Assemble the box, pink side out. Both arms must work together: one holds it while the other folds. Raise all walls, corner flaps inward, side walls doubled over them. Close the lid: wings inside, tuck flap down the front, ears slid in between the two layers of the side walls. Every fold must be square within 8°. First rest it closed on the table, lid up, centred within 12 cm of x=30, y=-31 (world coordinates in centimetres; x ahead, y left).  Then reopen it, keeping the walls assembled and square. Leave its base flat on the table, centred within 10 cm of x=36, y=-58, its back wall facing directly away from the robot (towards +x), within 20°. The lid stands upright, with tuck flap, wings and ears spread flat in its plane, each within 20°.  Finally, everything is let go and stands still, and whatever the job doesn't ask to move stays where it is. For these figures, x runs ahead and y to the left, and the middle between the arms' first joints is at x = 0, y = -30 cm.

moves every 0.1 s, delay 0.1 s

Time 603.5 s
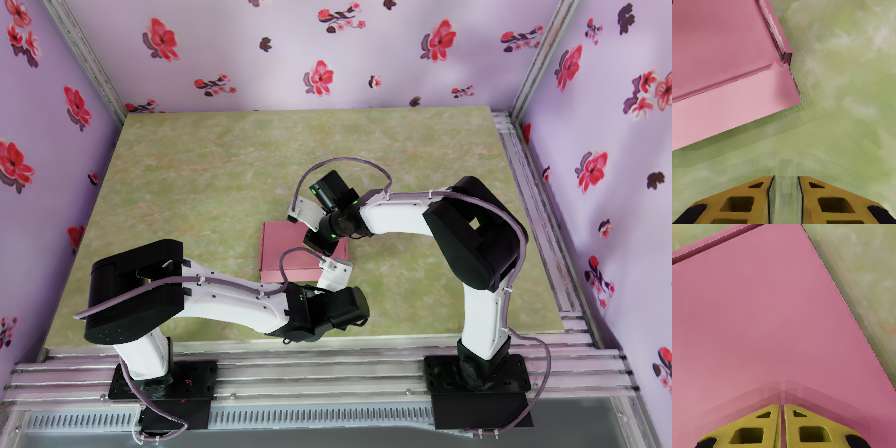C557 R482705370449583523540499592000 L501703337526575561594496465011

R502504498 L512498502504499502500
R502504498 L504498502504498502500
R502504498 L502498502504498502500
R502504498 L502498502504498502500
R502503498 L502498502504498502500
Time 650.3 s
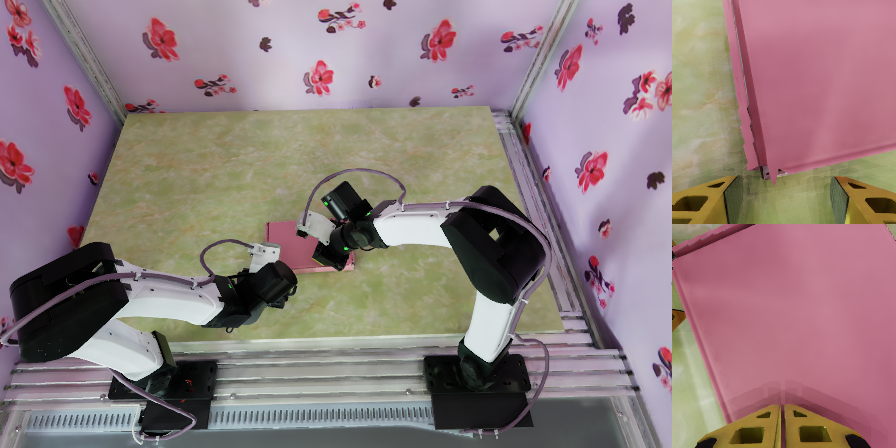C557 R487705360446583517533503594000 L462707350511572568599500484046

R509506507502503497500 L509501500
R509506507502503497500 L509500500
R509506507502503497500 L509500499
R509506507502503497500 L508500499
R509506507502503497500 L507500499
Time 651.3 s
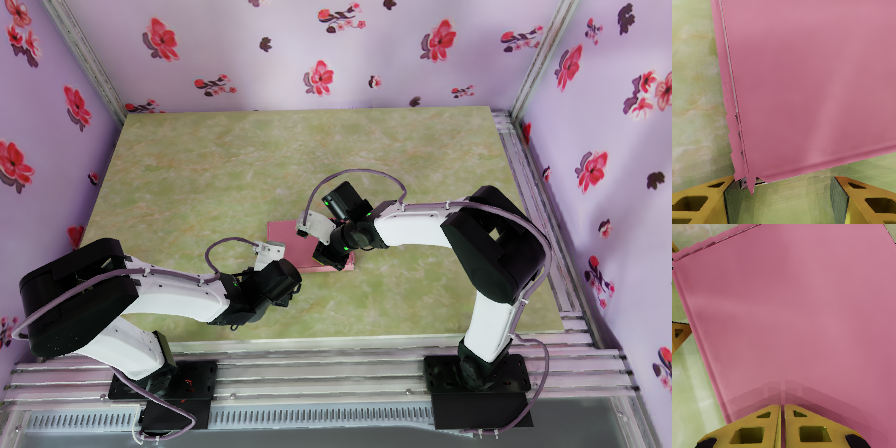C557 R487705361446582517534502594000 L464708351511573568599500484046

R509506506501503497500 L507499494
R509506506501503497500 L507499493
R509506506501503497500 L507500493
R509506506501503497500 L507500492499501497500
R509506506501503497500 L507500492498501497500
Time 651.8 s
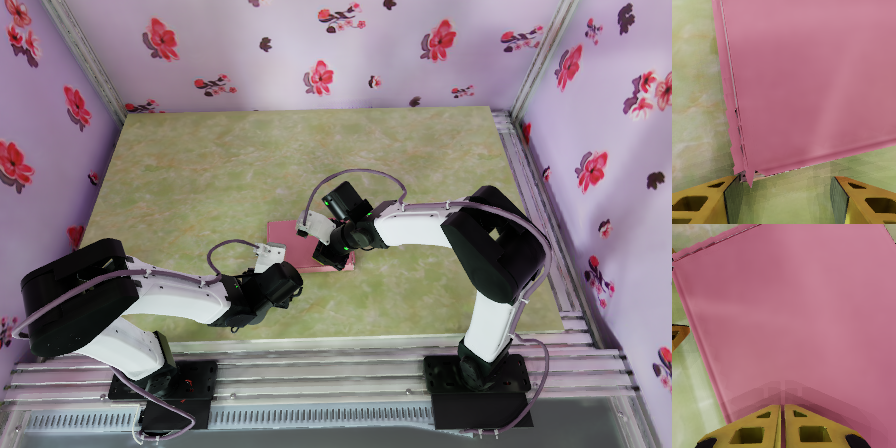C557 R487705361446582517534502594000 L465708350510572569599501484046

R509506506501503497500 L507500491498501497500
R509506506501503497500 L507499491498501497500
R509506506501503497500 L506499491498501498500
R509506506501503496500 L506498491
R509506506501503497500 L506497491499501497500
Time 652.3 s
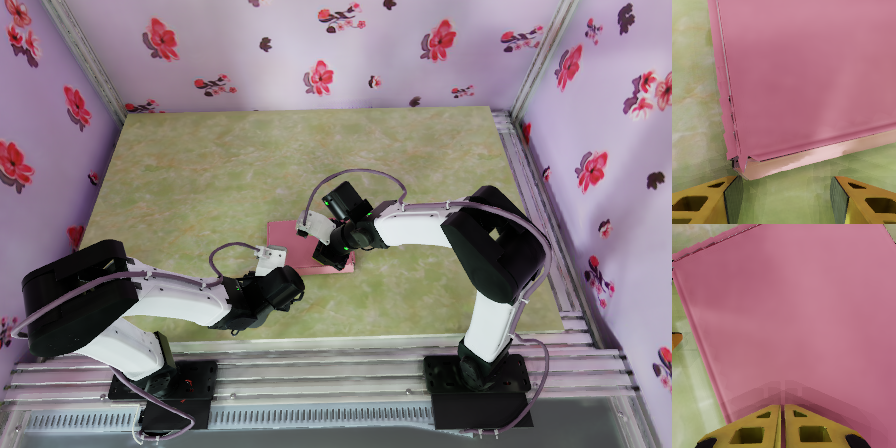C557 R487705361446582517534502594000 L465708349510572568599501484046

R509506506501503497500 L506496491499501497500
R509506506501503497500 L506494491499501497500
R509506506501503497500 L506494491499501497500
R509506506501503497500 L506492492499501496500
R509506506501503497500 L506492493499501496500
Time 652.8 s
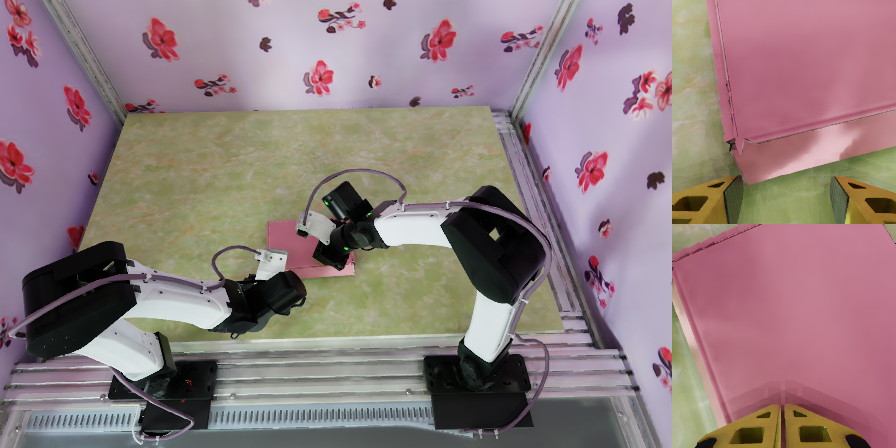C557 R487705361446582517534502594000 L465708347510573568599502483046

R509506506501503497500 L506491494499501496500
R509506506501503497500 L506492495499501496500
R509506506501503497500 L506493496499500496500
R509506506501503497500 L506493496499500496500
R509506506501503497500 L506493496500501496500
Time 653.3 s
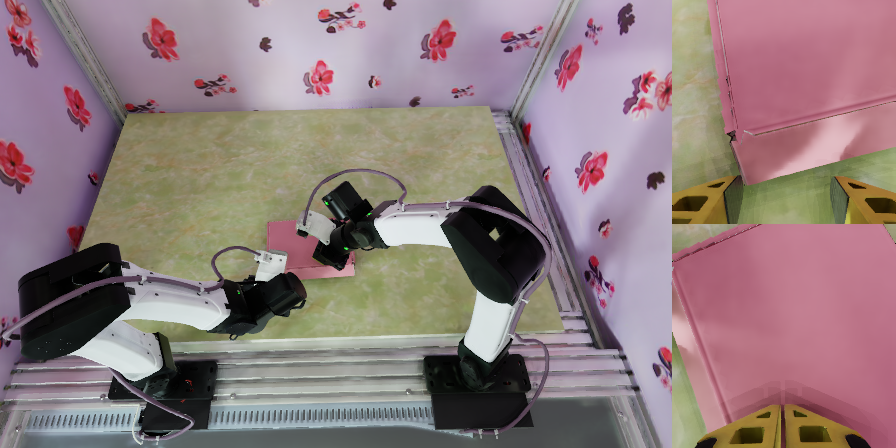C557 R487705361446582517534502594000 L465708346510573568599502483046

R509506506501503497500 L506494497500501496500
R509506506501503497500 L506495497500501497500
R509506506501503497500 L506496499500501497500
R509506506501503496500 L506497499
R509506506501503497500 L505497499
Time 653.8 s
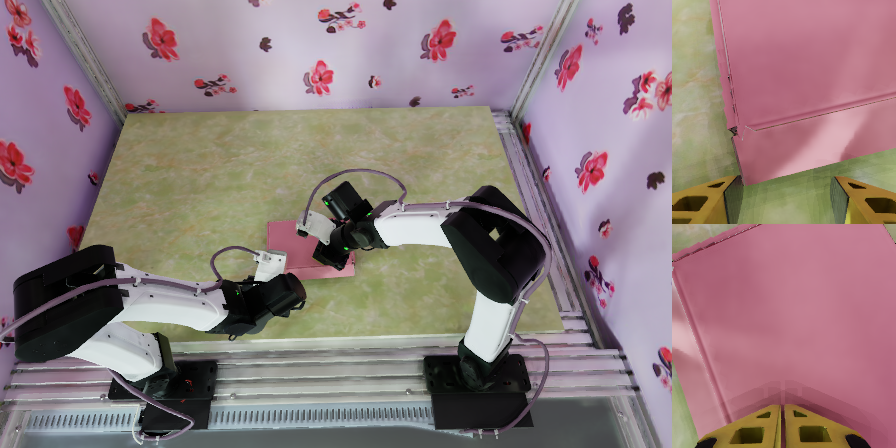C557 R487705361446582517534502594000 L465706345511573568599501483046

R509506506501503497500 L505498500
R509506506501503497500 L505498500
R509506506501503497500 L505499500
R509506506501503496500 L505499500
R509506506501503497500 L505499500
R509506506501503497500 L505499500
R509506506501503496500 L504499500
R509506506501503496500 L504499501
R509506506501503496500 L504499501
R509506506501503496500 L503498501
R509506506502503496500 L503498501
R509506506501503496500 L503498501
R509506506501503496500 L503498501
R509506506501503496500 L503498502
R509506506502503496500 L503498501
R508506506501503496500 L503498501
R509506506501503496500 L502498501
R508506506501503496500 L502499501
R508506506501503496500 L501499501
R508506505501503497500 L499499501
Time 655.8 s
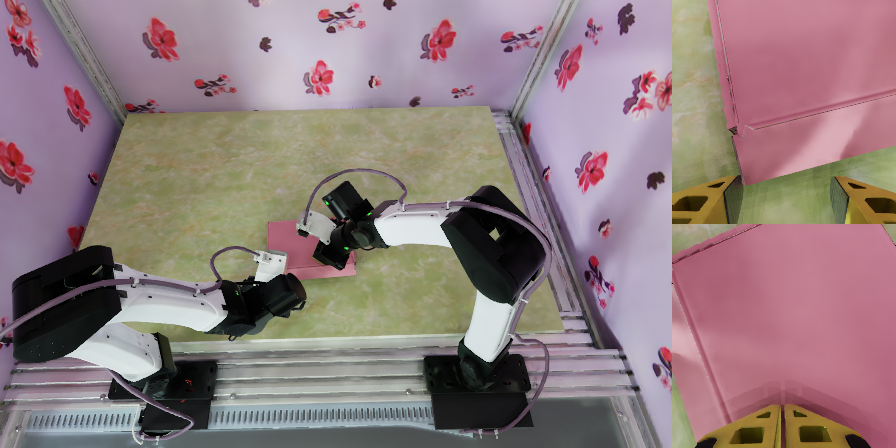C557 R487705361446582518534502594000 L466706345512573568599500483046

R508506505501503497500 L495499499
R508506505501502497500 L491499498
R507506504501502497500 L488498495
R506506503501502496500 L483500493
R505505502501502496500 L480501486499499504500
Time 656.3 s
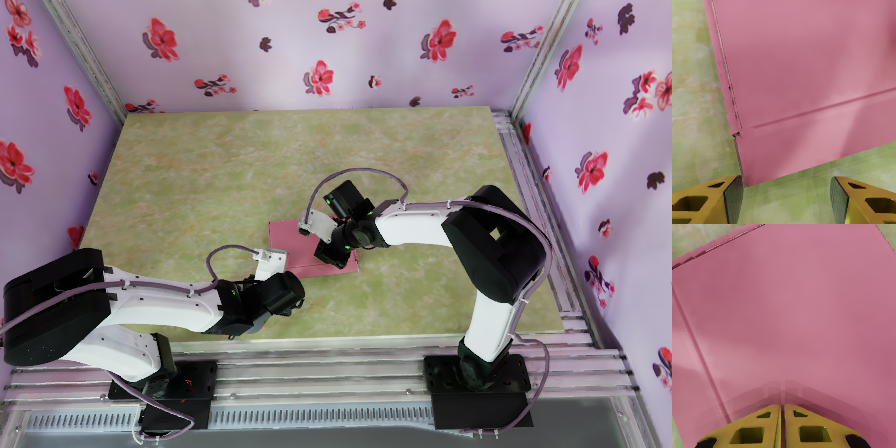C557 R488705362446582518534502594000 L468703345516572568598495482046

R505505502501502497500 L478502481499498506500
R505504502501502497500 L476504477499502512500
R504503501501502497500 L472506479499504519500
R503503501501502497500 L467510486502511532500
R503502501501502497500 L463514493505516543500
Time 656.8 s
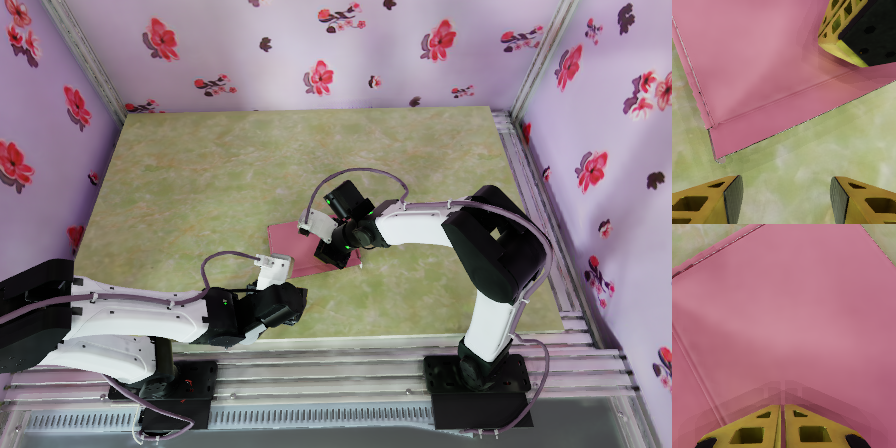C557 R488705362446582518535502594000 L474697338529568567595487472046

R503502501501502497500 L462516498508524552500
R503502501501502497500 L461518501511529558500
R503502501501502497500 L461520504512532561500
R503502501501502497500 L461520505513533562500
R503502501501502497500 L461520511513531560500
